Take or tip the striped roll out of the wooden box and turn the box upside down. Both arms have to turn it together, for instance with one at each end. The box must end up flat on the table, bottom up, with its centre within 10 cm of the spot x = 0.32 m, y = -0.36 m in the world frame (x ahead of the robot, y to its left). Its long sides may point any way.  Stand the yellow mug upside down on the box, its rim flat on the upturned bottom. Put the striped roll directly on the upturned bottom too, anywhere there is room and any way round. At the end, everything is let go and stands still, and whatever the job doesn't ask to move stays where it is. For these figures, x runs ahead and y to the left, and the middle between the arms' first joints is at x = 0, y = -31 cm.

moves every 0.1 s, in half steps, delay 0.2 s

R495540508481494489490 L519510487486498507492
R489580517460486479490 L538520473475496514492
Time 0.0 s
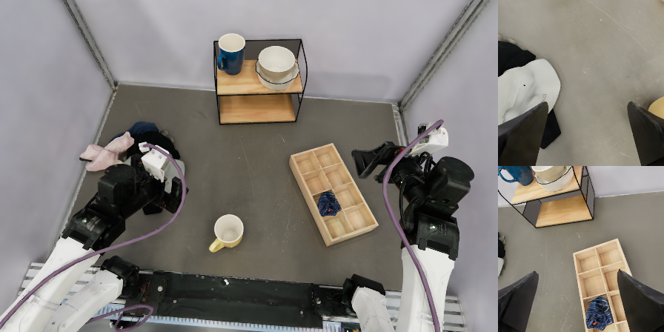C561 R575649345478519596592538514088 L454682337547545576585499447087

R488614525444480468483 L553526462463494521485
R488624529435478460489 L553518462459488521490
R494616525439478456483 L544512467461480523485
R495612518441478454489 L542512465461476523491
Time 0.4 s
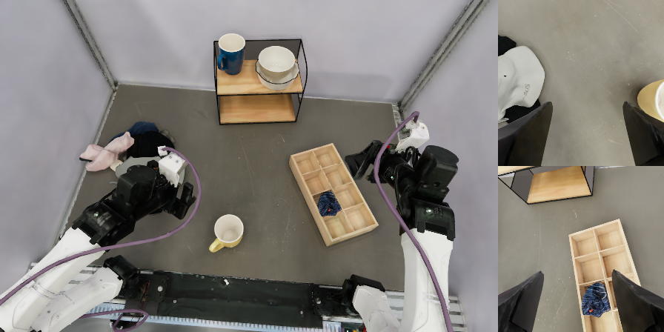C561 R572662348473540588593535513073 L461688331546558567583498444075

R497602516443476454483 L542516463461476523486
R499604518443476454489 L543514461461478523491
R499606520441476454483 L543512459461478523485
R501608518441476454489 L545514457461480523491
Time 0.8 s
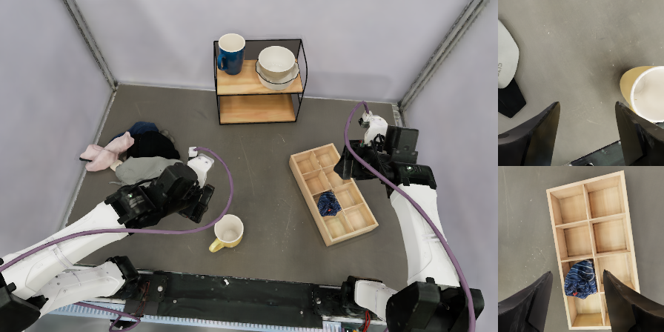C561 R569683352473572565596522515054 L470692325534577553586498448059

R501604518441474456483 L547516455460480523485
R503602520441474456489 L547518453460482523491
R507564510458482467493 L530508464471486516493
R510526501476488478500 L514498473481490509500
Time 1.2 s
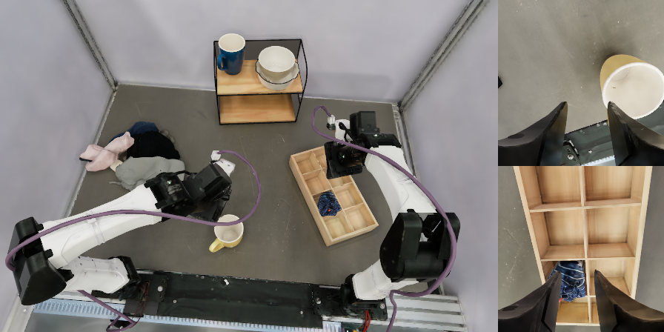C561 R567703356483592534597510522035 L479696319521590539589499454042

R513490491491494489500 L499490482490492503500
R510474497500496494500 L499484488494494500500
R506474504 L504484494
R504476504 L506484494
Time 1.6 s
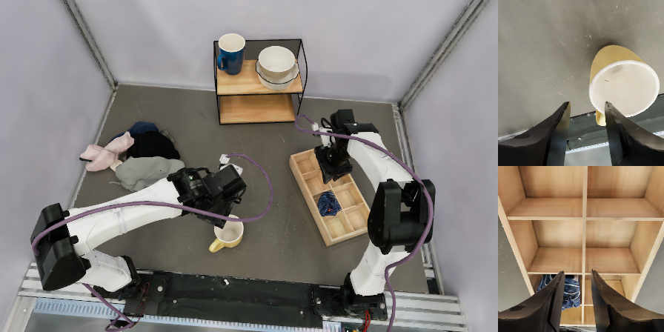C561 R567711356491598518596504527031 L481698316513594531591501458039

R502478504 L506486496
R502486502 L504494496
R502492498 L500500496
R500494498
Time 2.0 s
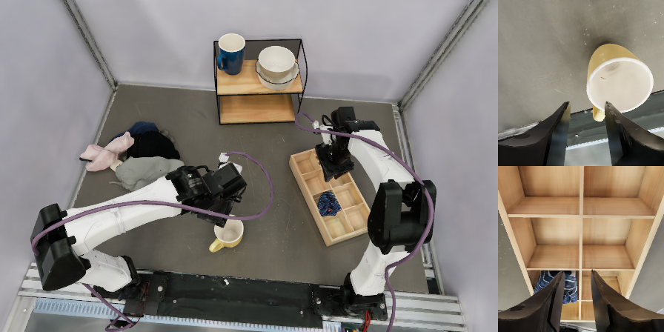C561 R568709356492598519596503528031 L482696315514594531592500460039

R500494500
R500494502
hold
hold
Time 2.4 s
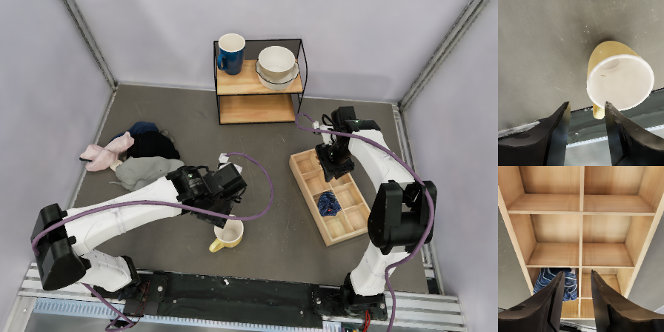C561 R568709356492598518596502529031 L481696315513595530592500460039

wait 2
R504514504502502500500 L504512500
R508528505502504500500 L508526495
R508548503 L508546495
R508570499 L504566498
R508582493 L498578498
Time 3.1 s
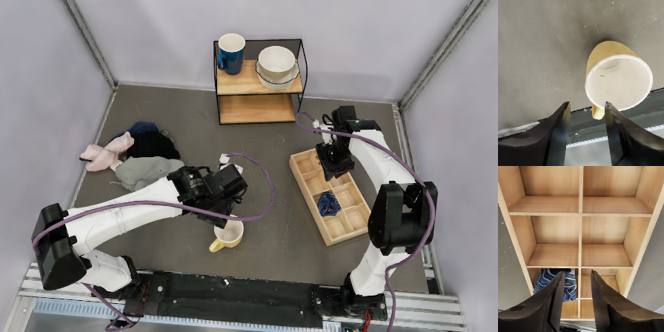C561 R568708357492598520596502529031 L482696314514594530591500459039

R506584498 L498576502
R506572502 L502558504
R506566502 L504546506
R506556496494504500500 L502530504
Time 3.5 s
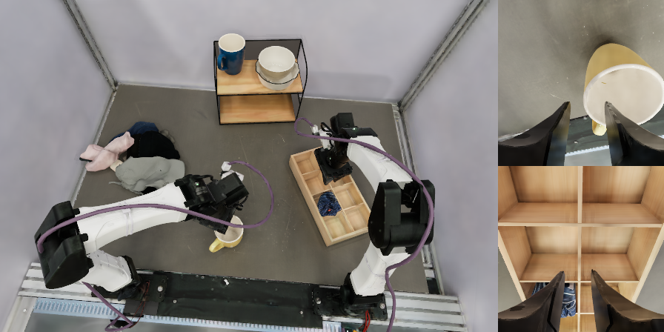C561 R568715357492597522596502529031 L482705313512595529591501459039

R505548492492504501500 L498524502
R507544489492504501500 L496520500
R507542485490504501500 L492520499
R507542485490504501500 L490520499
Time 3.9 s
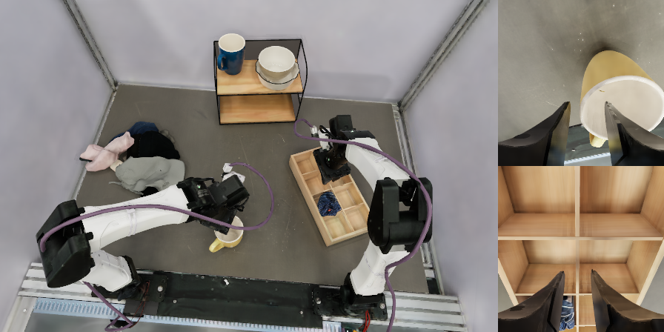C561 R568717358492597524596501529031 L483707314514594530591499459039

R505542484488502501500 L490520499
R505538484490502501500 L490516499
R501524490494502500500 L496508500
R500506498
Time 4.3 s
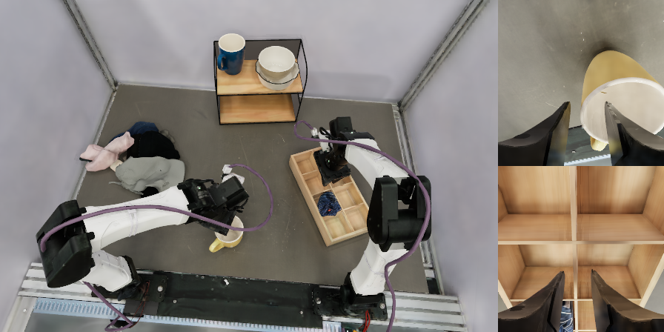C561 R569721357492597521596502528031 L483709314513595530591500459039

R498496504
R498494504
R500496502
R500496502 L496500500
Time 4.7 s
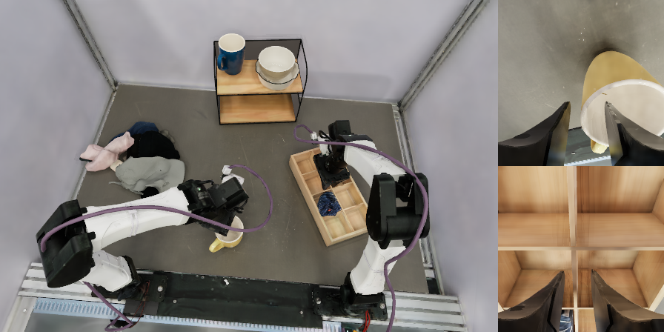C561 R569723356492598519596502528031 L483710314514594530591500459039

R500496500
R500496500
R500496500
R500496500
R500496500
R498496500
R500496500
R500496500
R500496500
R500496500
R500496500
R500496500
R500496500500500500470 L498500500500500500462
R500496500500500500470 L498500500500502500462
R500496500500500500480 L498500500500502500475
L500500498500502500494
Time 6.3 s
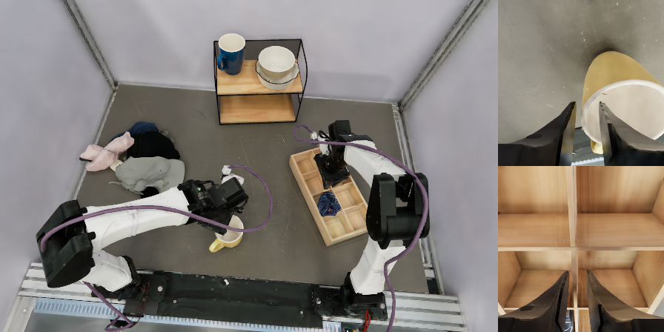C561 R569723356492598519596502527012 L483710314514594530591500459017

L500500498500502500494
L500500498500502500494
R498480500 L498478500
R498462500 L498458500
R464460497500478500498 L464456478500496500494
R429458495502454500498 L433454457502490498494
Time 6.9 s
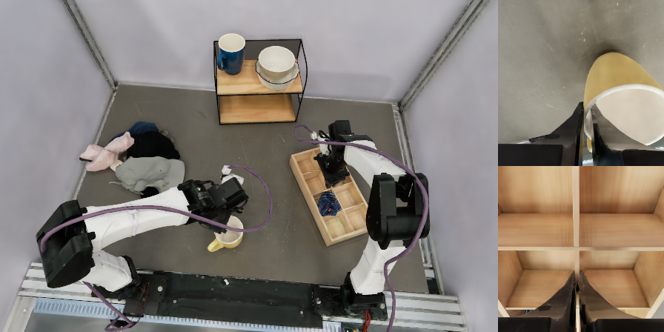C561 R569723356492598519596502527004 L482710314513595530591500460007

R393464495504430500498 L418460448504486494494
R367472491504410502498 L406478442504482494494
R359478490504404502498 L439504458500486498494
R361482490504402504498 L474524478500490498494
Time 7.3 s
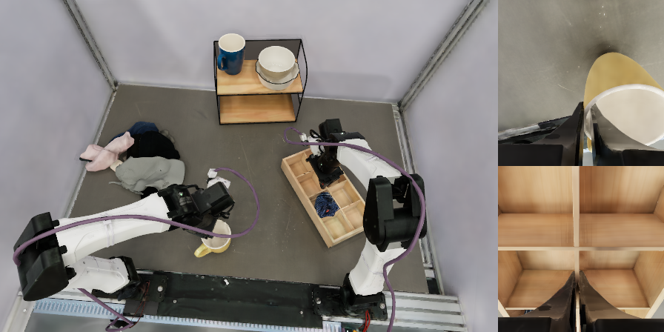C561 R561720354490598516590502543004 L472706308512595530593501463007

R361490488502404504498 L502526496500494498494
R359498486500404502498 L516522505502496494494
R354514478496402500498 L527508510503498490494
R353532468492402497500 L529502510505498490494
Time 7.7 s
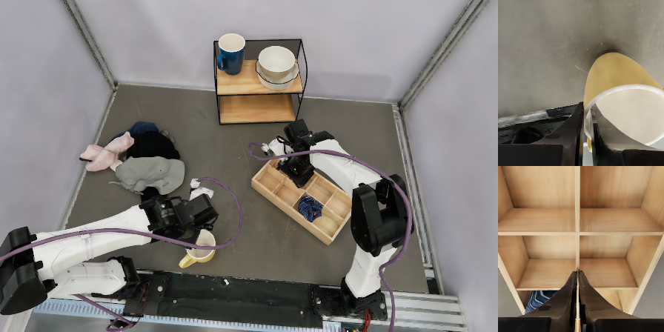C561 R539715353483597514563500577002 L463709303507595529594503466007

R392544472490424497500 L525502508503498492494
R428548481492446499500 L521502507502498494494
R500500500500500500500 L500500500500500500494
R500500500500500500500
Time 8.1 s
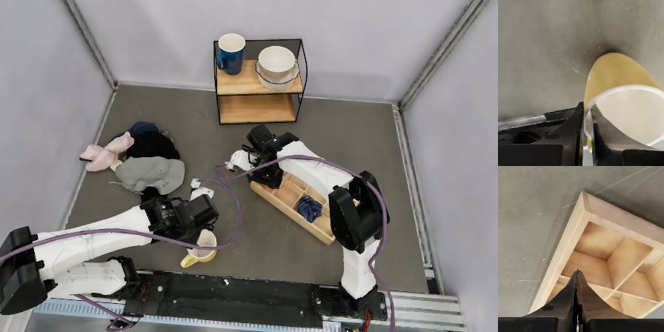C561 R518716350479598507527499596000 L464710303508595530594502466007

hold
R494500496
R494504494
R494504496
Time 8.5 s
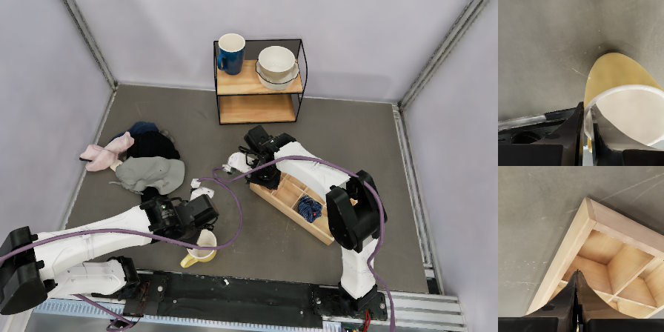C561 R518717350479598506525499597000 L464710303508595530594502466007

R496480496
R498454496
R542452499498522500515
R583454506498548502515
R627470505494574502529
R655490505490588501517
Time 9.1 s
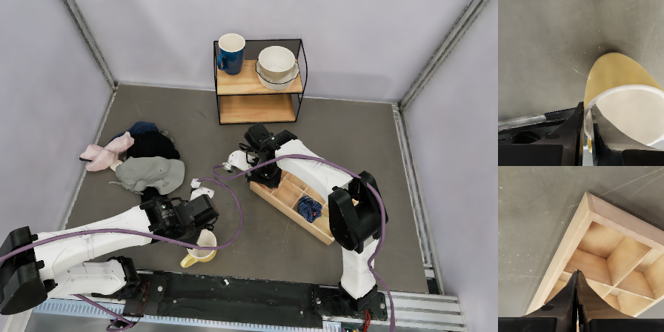C561 R520712350479598507528499596007 L464710303508595530594502466007

R610508494488564499512
R555516488490536497500
R509516487492514499500
R493514484494502498500
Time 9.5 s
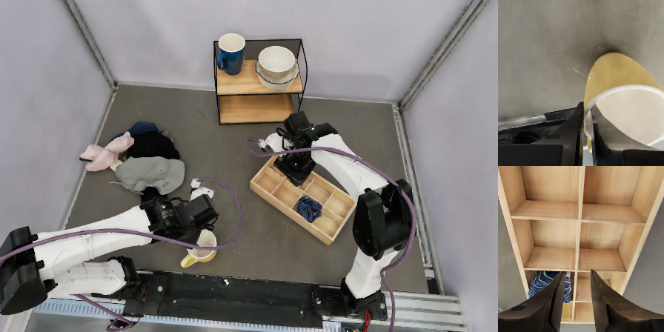C561 R541708353481597514562501578030 L464710303508595530594502466007

R495514486
R495514486
R497512488
R499510492
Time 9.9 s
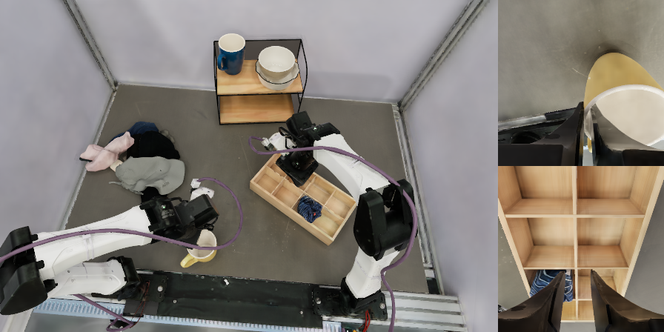C561 R541708352482597514565502576030 L464710303508595530594502466007

R502506498
R502506500
R500504500
R500504500
